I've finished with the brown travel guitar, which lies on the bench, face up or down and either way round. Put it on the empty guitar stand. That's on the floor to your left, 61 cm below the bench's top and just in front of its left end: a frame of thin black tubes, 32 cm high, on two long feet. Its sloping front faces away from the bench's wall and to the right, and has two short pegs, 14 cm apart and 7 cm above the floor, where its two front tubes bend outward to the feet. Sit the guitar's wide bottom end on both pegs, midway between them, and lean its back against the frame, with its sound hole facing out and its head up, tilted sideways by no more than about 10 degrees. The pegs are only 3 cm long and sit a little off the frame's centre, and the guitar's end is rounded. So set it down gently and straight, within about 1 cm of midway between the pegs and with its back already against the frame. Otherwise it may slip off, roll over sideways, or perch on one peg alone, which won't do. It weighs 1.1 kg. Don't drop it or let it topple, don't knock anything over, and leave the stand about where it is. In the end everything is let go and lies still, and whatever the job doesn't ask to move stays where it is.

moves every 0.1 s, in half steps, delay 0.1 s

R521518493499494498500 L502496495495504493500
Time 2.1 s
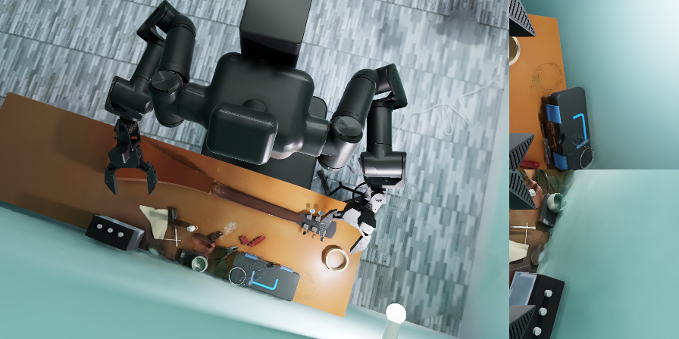C580 R400806279500557418400500500108e439758409 L565814239459561432413497549108e593766367

R540534488499486498500 L504492488491506486500
R557544486501482496500e451474505 L502490487489508483500e540464494
R561546487501484496500e438470505 L500488487487510481500e548454491
R567550491501482497500 L502492493489510481500
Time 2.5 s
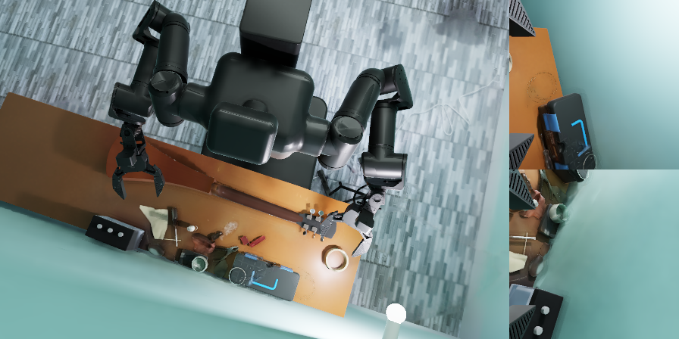C580 R409813275509556417401501490108e434756409 L566811236463559428416512553108e597763366

R547534494501488497500 L505498496493506487500
R547528494501488497500 L500492494493506487500e526474491
R556530491500486500500e459496491 L503490490490508484500e532468489
R566534489499484498500e455500488 L503488490489510481500
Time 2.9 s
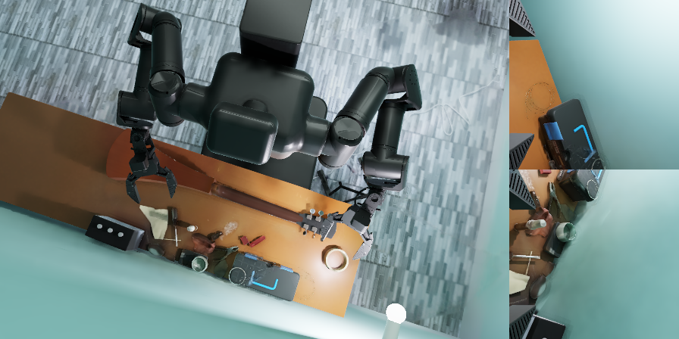C580 R419819274516556418402501481108e427755408 L567810234466558426421525556108e602758365

R550528497501488497500 L504494492493506486500
R547524494500490500500 L500490494492506488500
R559526492501486502500 L501486491488508483500
R571528491500484500500 L501486491488510483500e522476490
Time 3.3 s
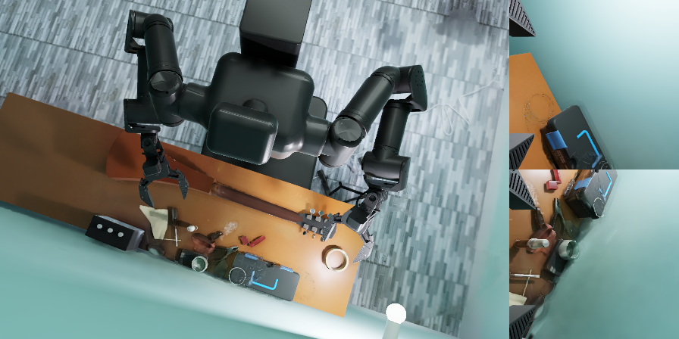C580 R430825273524556421404501472108e422757406 L568808232469556423427538557108e605754364

R549520493500490500500 L498492494492508488500e520478491
R549518493502488499500 L504494494493506486500
R561522491501484502500 L504488492489506483500
R571524490501484502500 L499484492488510483500
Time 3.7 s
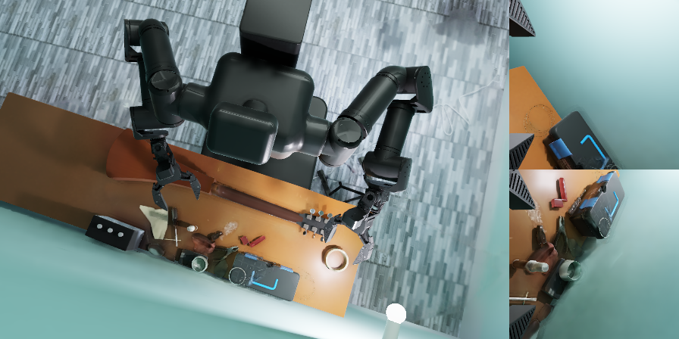C580 R441830271531557424407500463108e418761403 L568806230471554421435550558108e608751362

R550518493501488502500 L498488494492508488500
R550516493501486502500 L504490494492506488500
R561522493504484505500 L502486493488508483500
R571520491504480505500 L502484493487508481500
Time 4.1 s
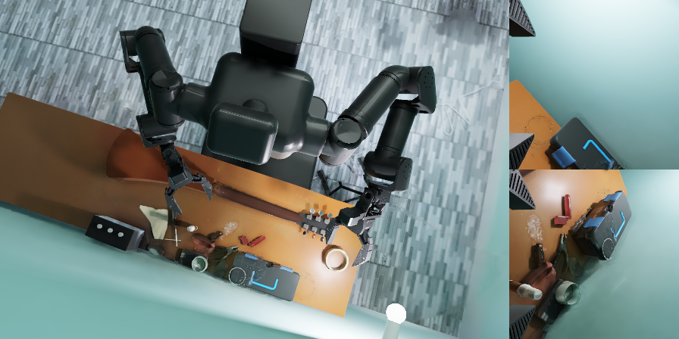C580 R453835271537560429411499454108e414766398 L568803229472550418445561557108e609749362

R552508490501486502500 L501490496492506488500
R551508494501484504500 L499486496489508487500
R561516499503478509500 L502482495485510482500
R570512498503474508500 L502484495487510481500
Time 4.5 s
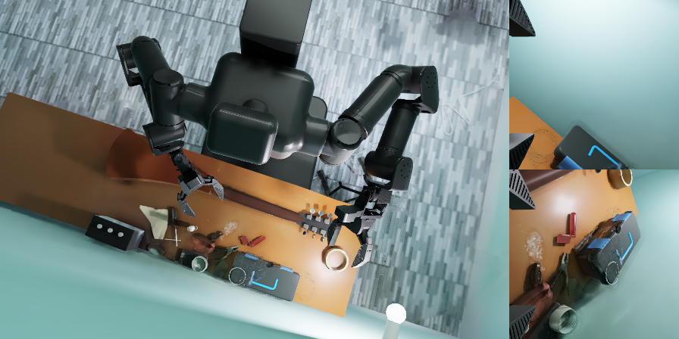C580 R464839270543564436418497443108e410772391 L568799228472546416456572554108e610747361

R571508502505472507500 L502480495486510479500
R570508507506468511500 L500474494483512476500
R552500503503476508500 L499482496488510483500
R550498508503476508500 L497480497485512482500
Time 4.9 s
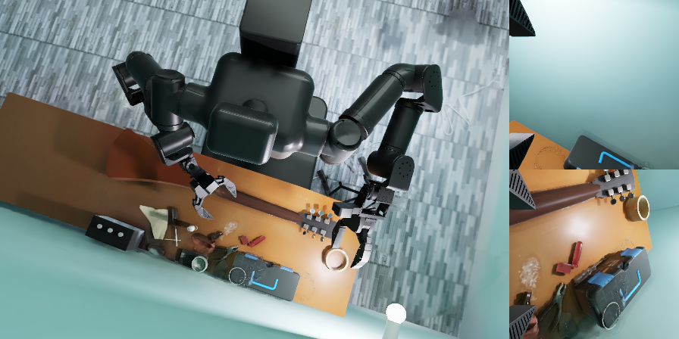C580 R477841272550569447431495428108e405779379 L568795227472541413471582548108e611744361

R560506519508468512500 L501472496480514475500
R568502523508464512500 L501470496480516473500
R564500524508464512500 L502470495477516472500
R561514527510466511500 L503472497478516474500
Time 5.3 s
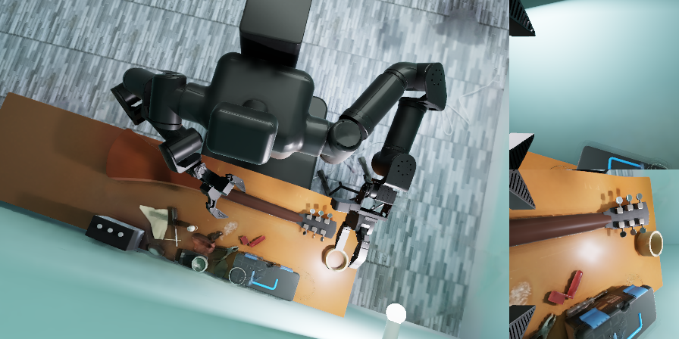C580 R489844278554577467450497413108e403786365 L568789226469532410493593536108e612741361

R561524523508470512500 L502472499481516477500
R545520514507480508500 L504480499488510483500
R541530502503488503500 L504484499491508486500e497504503
R538548493501494504500 L502480499488512485500e497504503
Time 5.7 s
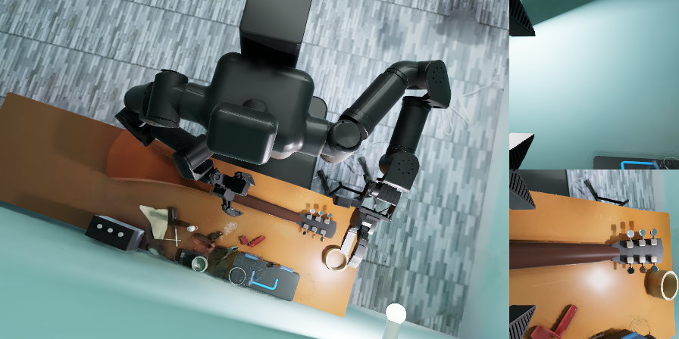C580 R498849282553582479464499407108e406792352 L567784226465527411508596526108e612739361

R543558495503496503500 L506476498486512484500
R530536494 L506486498490506489500
R512514498 L504480499488510485500
R503500497 L502468499481516477500
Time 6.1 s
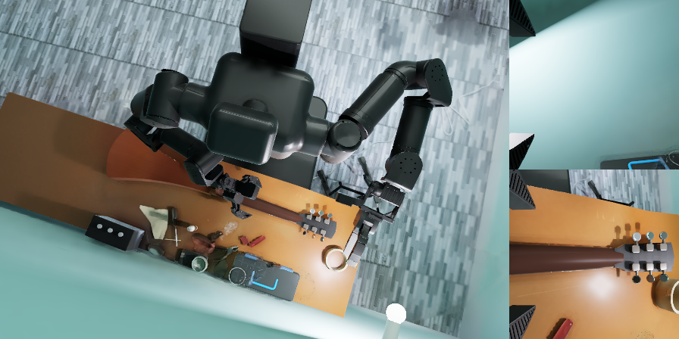C580 R504857281553583481466500406108e410795349 L567780226460523411520597516108e613739361

L504462499478520474500
L502462499480520473500
L504462499480520473500
L500458500480522475500
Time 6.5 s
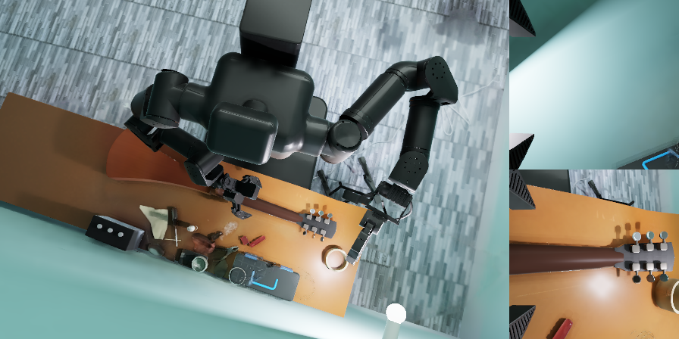C580 R504857281553583481466500406108e410795349 L567772226451518415539592496108e614737359

L502458499480522473500
L504458499478522474500
L502456499480522475500
L499452498480522475500
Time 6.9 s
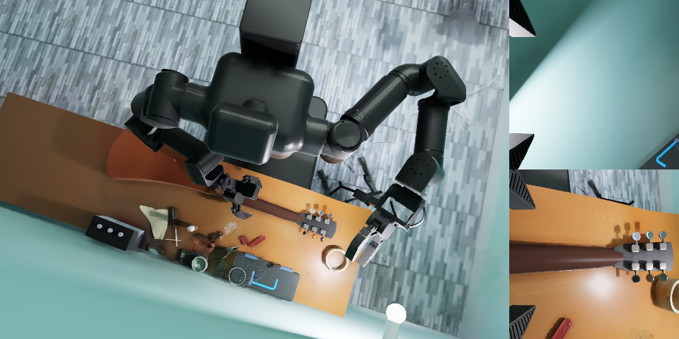C580 R504857281553583481466500406108e410795349 L567763226440516422552582476108e617735356

L497450499480522473500
L499450498480522475500
L497448499480524475500
L496448499480524475500
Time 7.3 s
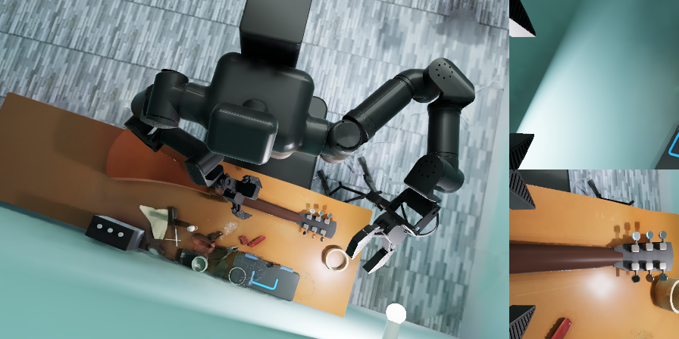C580 R504857281553583481466500406108e410795349 L565753227430517431560567455108e621733351

L493446498480524475500
L493446498480522475500
L491444499480522475500
L487444500482524474500
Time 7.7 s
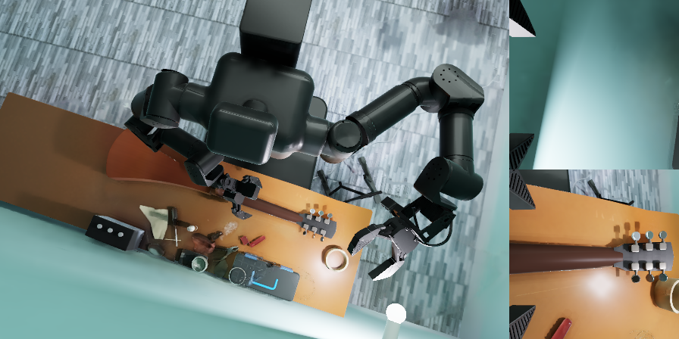C580 R504857281553583481466500406108e410795349 L563743227422522442561548437108e625731343

L485444501482524474500
L483442500480524475500
L481442500480524475500
L479442501480524475500
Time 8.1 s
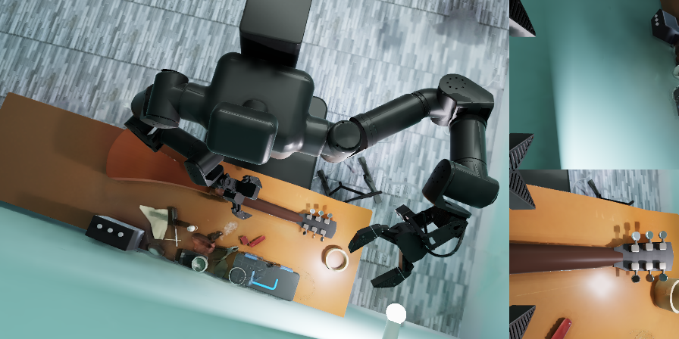C580 R504857281553583481466500406108e410795349 L559732228417530453555528421108e628727333

L477446502481522477500
L480454503483518483500
L482462502486516486500
L490478501493508492500
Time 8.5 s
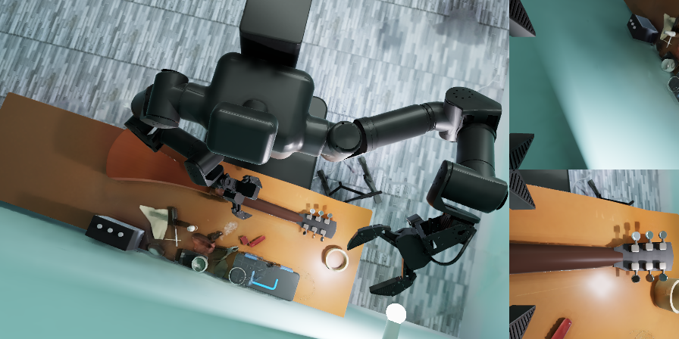C580 R504857281553583481466500406108e410795349 L555723228415537461545511412108e631724323

L492482501496506495500
L492482501495506493500
L490482501493508492500
L492486501494506494500
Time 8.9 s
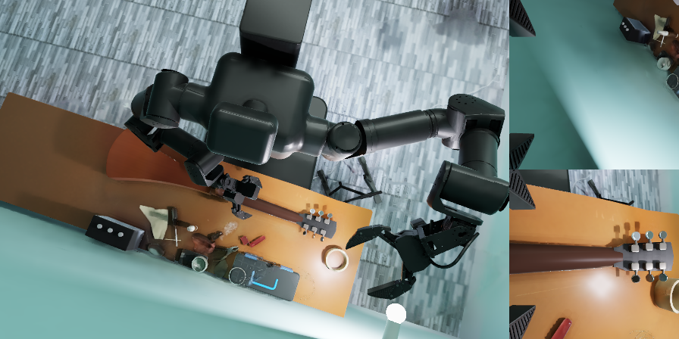C580 R504857281553583481466500406108e410795349 L553719229416540464541505409108e631723319

L494488500497504497500
L496490499497504497500
L496490499496504495500
L496490501496504495500
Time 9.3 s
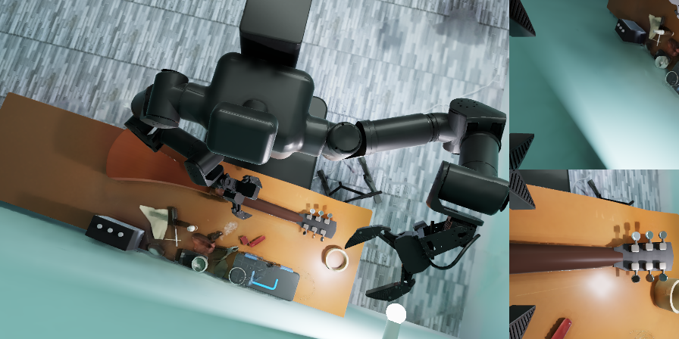C580 R504857281553583481466500406108e410795349 L552717229416541465539502408108e631722316

L494488502497504497500
L496494501
hold
hold
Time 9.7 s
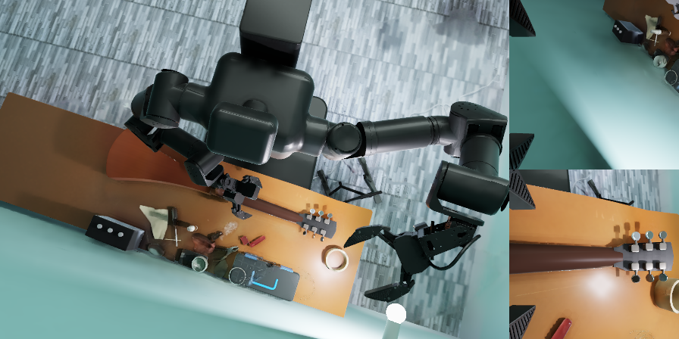C580 R504857281553583481466500406108e411795348 L551716229416542466537500407108e631722314

hold
R504504499501500502490
R507506495501500502490
R509506495500498500491
R503506497
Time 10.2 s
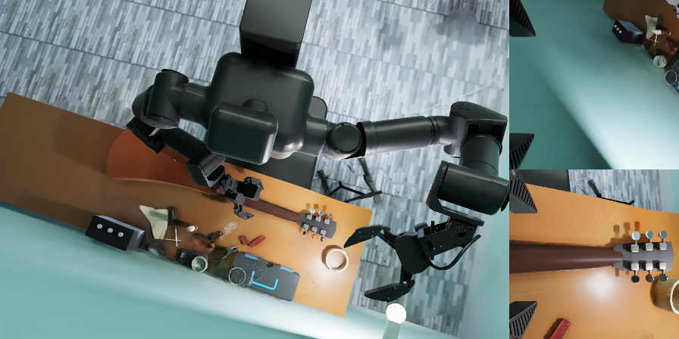C580 R505858280552583481466500406098e412796347 L551716229416542466537500407108e631722314

R504506499500500500490
R508508497500500500491
R509508497500500500493
R505506496
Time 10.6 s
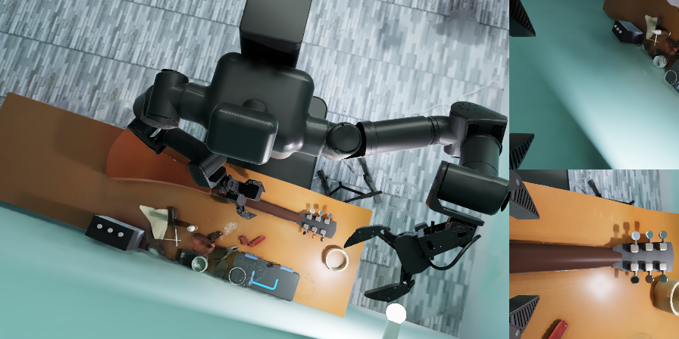C580 R507859280552583482467500406089e413796347 L551716229416542466537500407108e631722314

R505504496500500500490
R507506495500500500490
R509508495500500500492
R505506496
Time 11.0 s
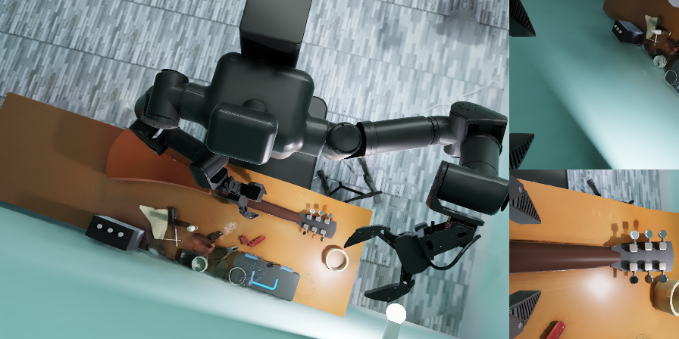C580 R508860279553583482467500406080e414797346 L551716229416542466537500407108e631722314

R505504496500500500491
R507506495500500500492
R509508495498500501494
R505506496
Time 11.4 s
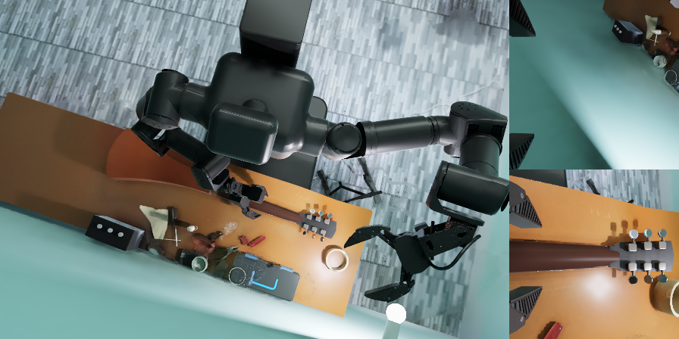C580 R509861278552583481467500406072e415798345 L551716229416542466537500407108e631722314

R506506498
R507506495
R507508495
R504506494
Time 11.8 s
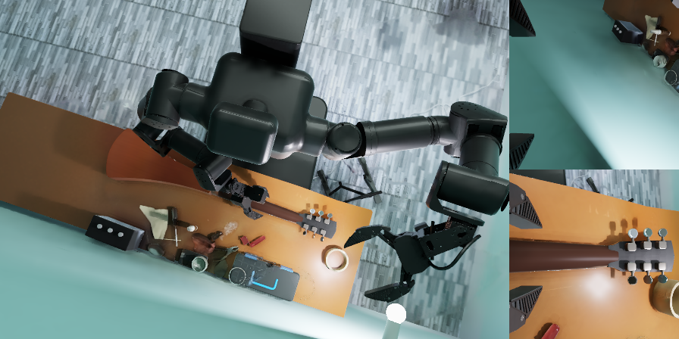C580 R511862278552583481467500406072e416798345 L551716229416542466537500407108e631722314

R503508497
R503510497
R504510499
R502510499
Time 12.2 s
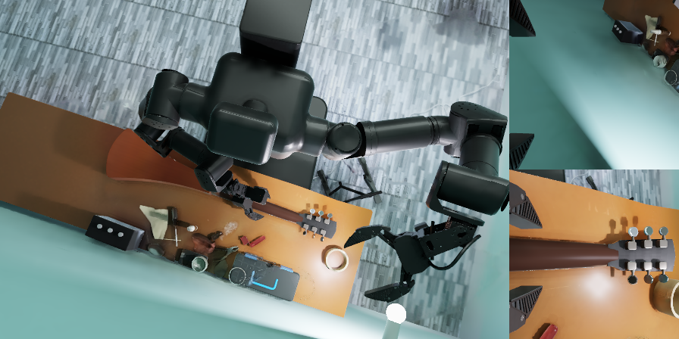C580 R512863277552583481467499406072e417798344 L551716229416542466537500407108e631722314

R502512499
R500514500
R499510503
R499510503
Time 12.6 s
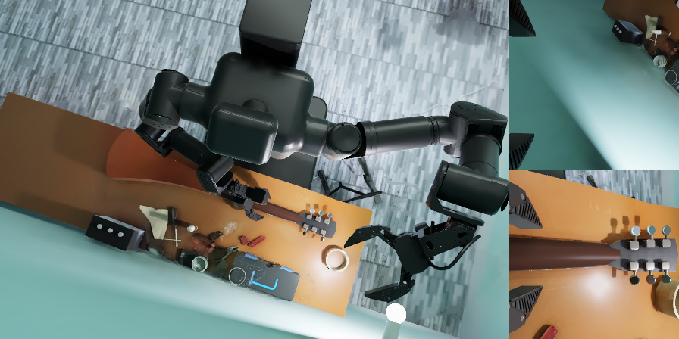C580 R512865277552583481467499406072e418799344 L551716229416542466537500407108e631722314

R498512501
R498516501
R498510501
R499510503
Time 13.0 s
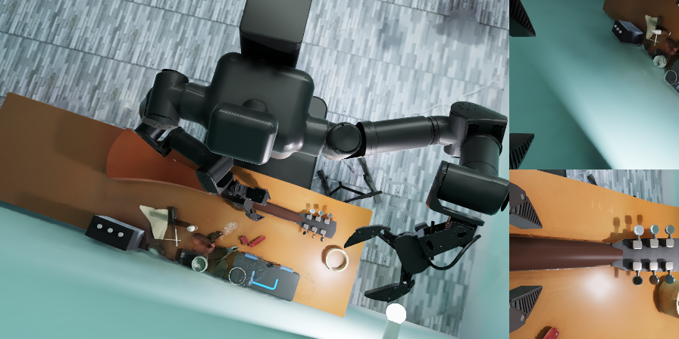C580 R512867277552583481467499406072e418799345 L551716229416542466537500407108e631722314

R499512503
R499514503
R498510501
R498510501
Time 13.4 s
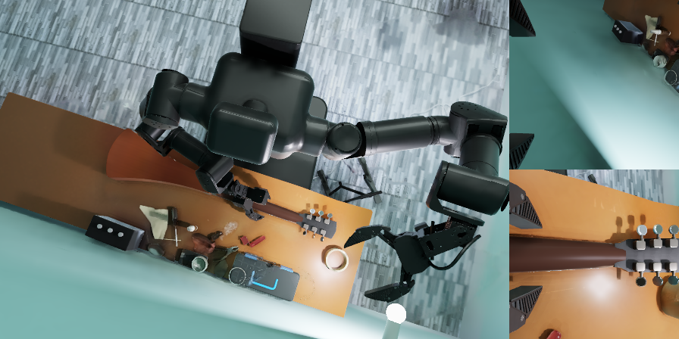C580 R512869277552583481467499406072e418799345 L551716229416542466537500407108e631722314

R498512501
R499510503
R501510502
R500512500
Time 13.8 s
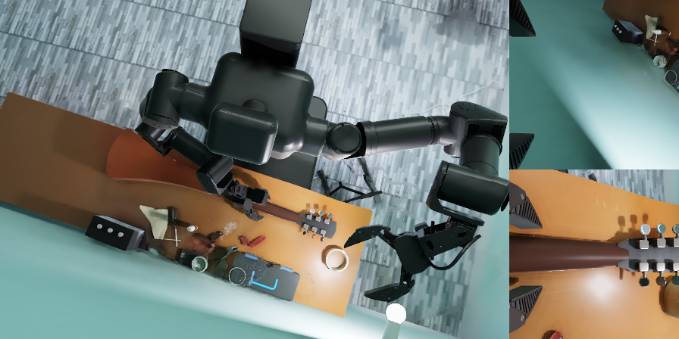C580 R512870277552583481467499406072e418799345 L551716229416542466537500407108e631722314

R498514501
R498514501
R499512503
R499512503
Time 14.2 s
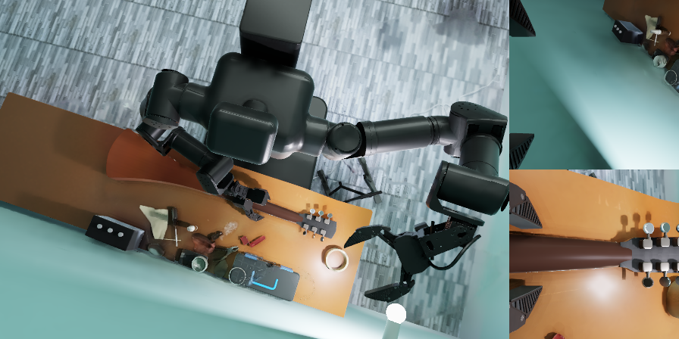C580 R512872277552583481467499406072e418799345 L551716229416542466537500407108e631722314

R499514503
R498516501
R500500500500500500500
R500500500
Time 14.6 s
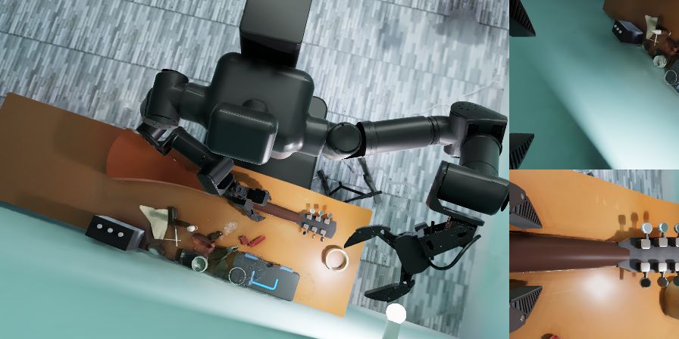C580 R513873276553582481467499406072e419799345 L551716229416542466537500407108e631722314

hold
hold
R498498501
R498494501
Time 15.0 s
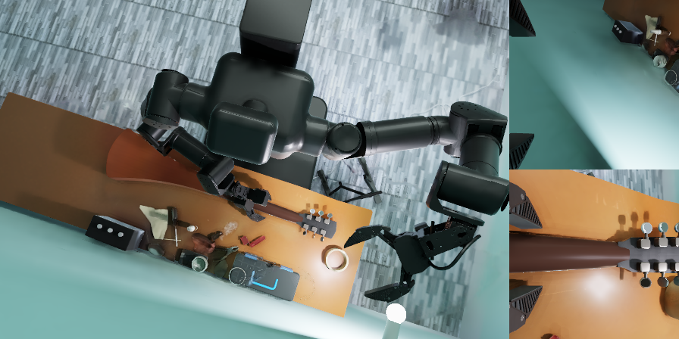C580 R513873276553583481467499406072e419799345 L551716229416542466537500407108e631722314

R500494500499500498461
R500498500499500498461
R496502501500500500471
R493502498499500503486
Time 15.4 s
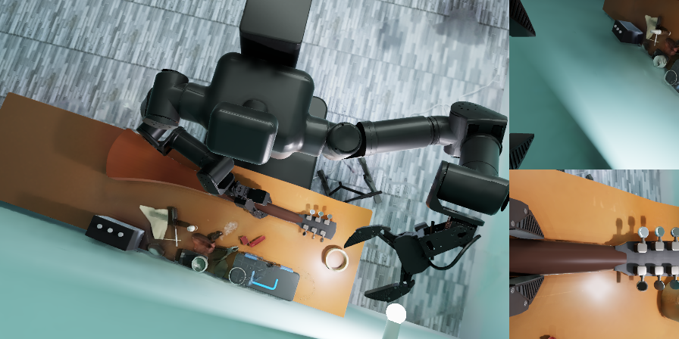C580 R514871277554582481468499405047e419799345 L551716229416542466537500407108e631722314

R493502498499500503486
R495502498500500500486
R495502498
R495502498
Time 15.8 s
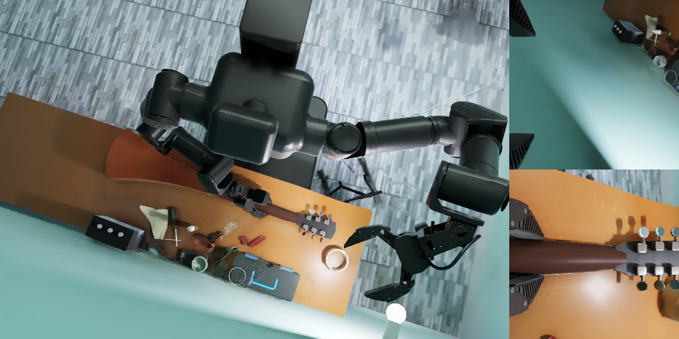C580 R513871277554582481468499405048e418799345 L551716229416542466537500407108e631722314

R497502497
R497502499
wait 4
R492476488499504496490
R488452479497506491490
R493428475494506483490
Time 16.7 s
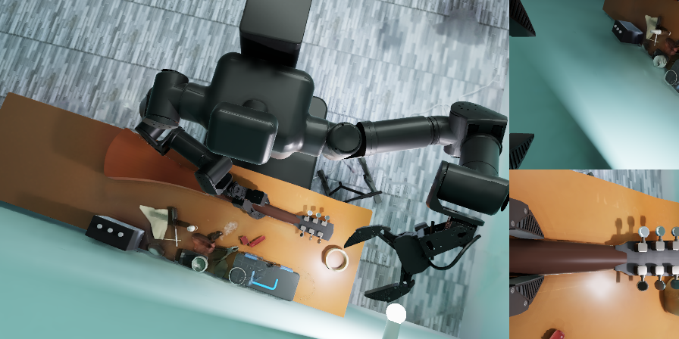C580 R509869274554582479465499406047e416798346 L551716229416542466537500407108e631722314

R498418477493504481490
R494418477493504481490
R498440484495502487490
R496440484495502487490
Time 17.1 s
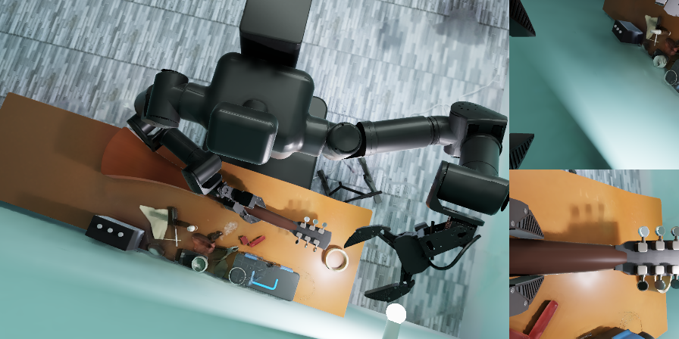C580 R506857270560576474461499408047e412795350 L551716229416542466537500407108e631722314

R494428483494504483490
R487420475492504484490
R496440484493502487490
R495438485493502487490
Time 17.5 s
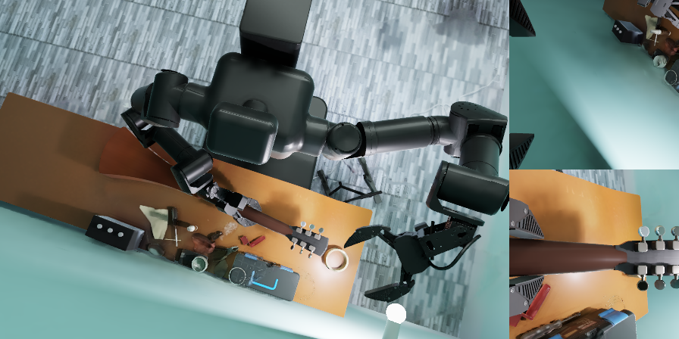C580 R502846266564571469458499409047e408793353 L551716229416542466537500407108e631722314

R493426486495502485490
R486418478492504484490
R493438486493502487490
R493438487493502487490
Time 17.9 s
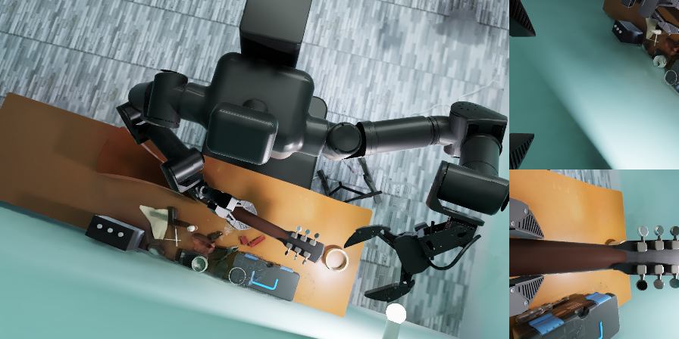C580 R497835262568565465455499411047e406791356 L551716229416542466537500407108e631722314

R491426486493502486490
R484416480492504484490
R493436487493502487490
R490436489494502489490
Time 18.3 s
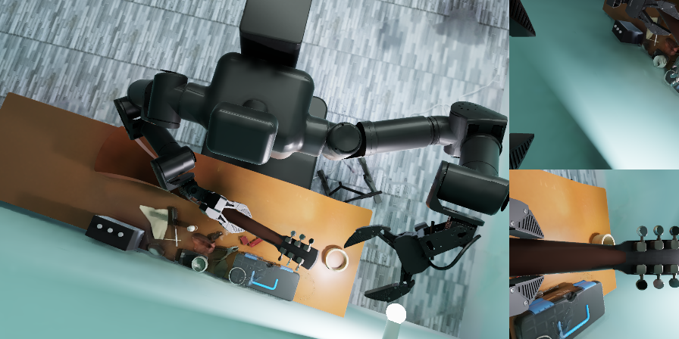C580 R492825259571559461452500412047e404790359 L551716229416542466537500407108e631722314

R484426491493502486490
R476418485491504486490
R487440492494500489490
R486440490494500489490
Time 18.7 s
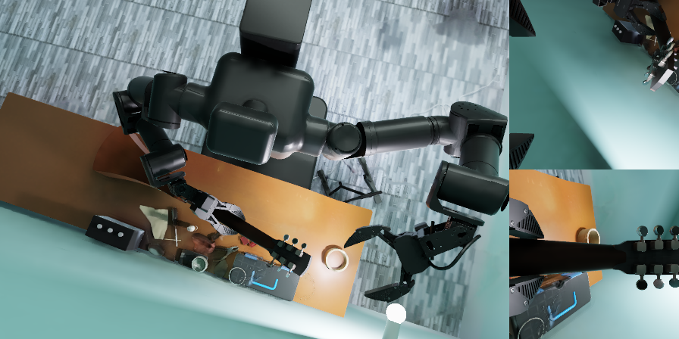C580 R487814257573554458450501413047e404788361 L551716229416542466537500407108e631722314

R481428490493502486490
R475418483491504486490
R488438490493502487490
R483440495492502488490
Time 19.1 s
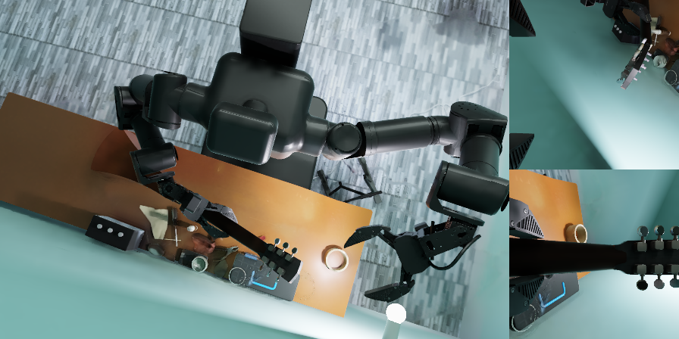C580 R481804254575548455447502415047e404788363 L551716229416542466537500407108e631722314

R477430500493502486490
R467424497491504486490
R480444497492502490490
R480444497494502489490
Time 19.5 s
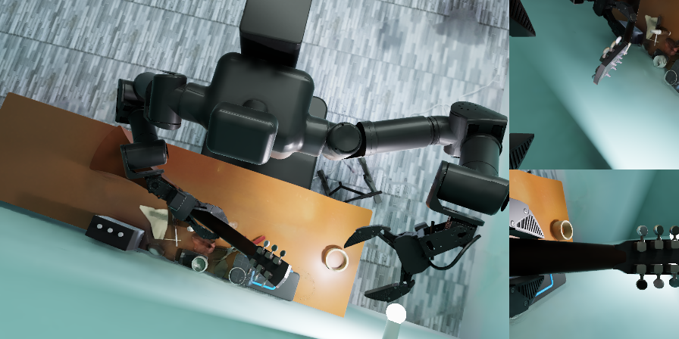C580 R474793253577542451445503416047e406788365 L551716229416542466537500407108e631722314

R474432499493500487490
R464424494490504489490e502502499
R477442495491502493490e497498499
R476446504491500493490
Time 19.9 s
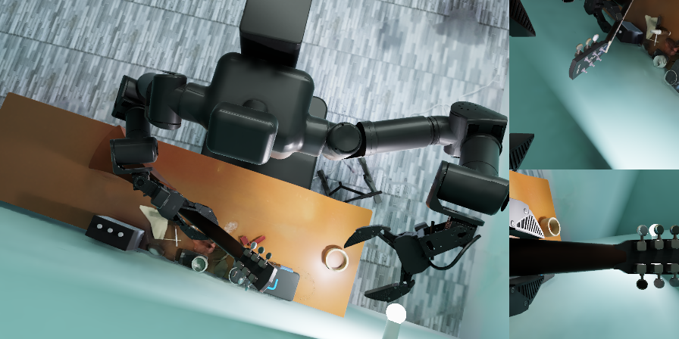C580 R467783252578536448443505418047e407789366 L551716229416542466537500407108e631722314

R468436511492500488490
R459430510489504487490
R475448507491502493490
R476450509493502492490e498496507
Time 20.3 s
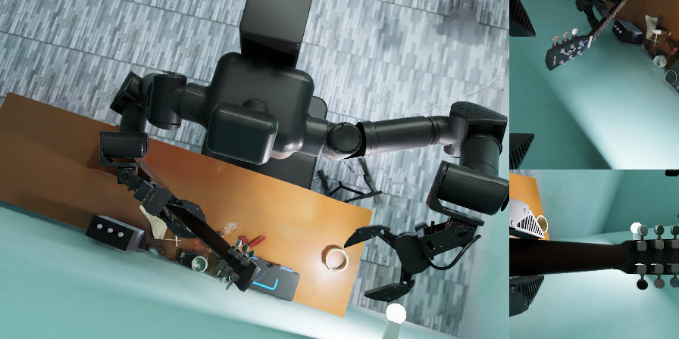C580 R459773254579529445442505419047e408789367 L551716229416542466537500407108e631722314

R469440513492502488490e498496507
R457436511490502489490
R470454506491502493490
R470454511491502493490
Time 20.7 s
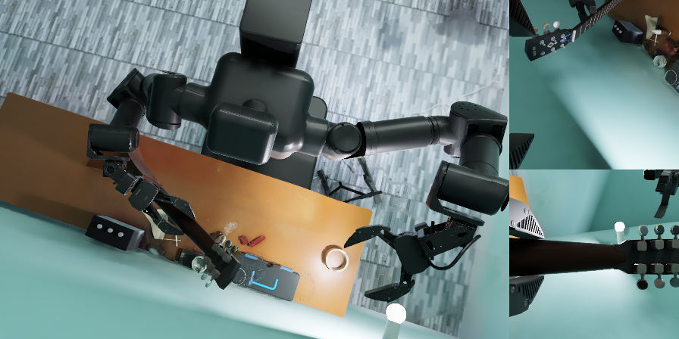C580 R452764256579522442440505420047e409789368 L551716229416542466537500407108e631722314

R466444523490500489490
R455438523488504490490
R469454515491502493490e501496510
R470456517491502493490e498494511
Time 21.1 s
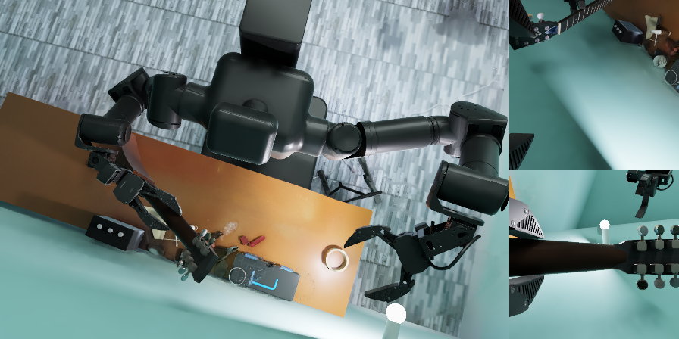C580 R444755259579514440439505421047e410789368 L551716229416542466537500407108e631722314

R464450524490502491490
R456442524488502490490
R470458517491502493490
R469460522488502491490
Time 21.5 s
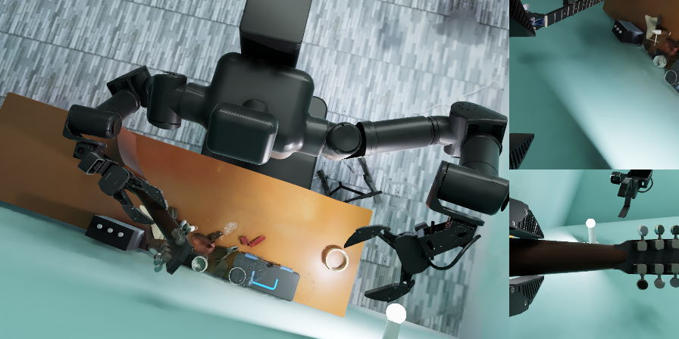C580 R435747263578507437437505422047e409788369 L551716229416542466537500407108e631722314

R463452532487500488490
R452448532487502488490e501496510
R468462522491502493490e498494507
R469464526491500493490
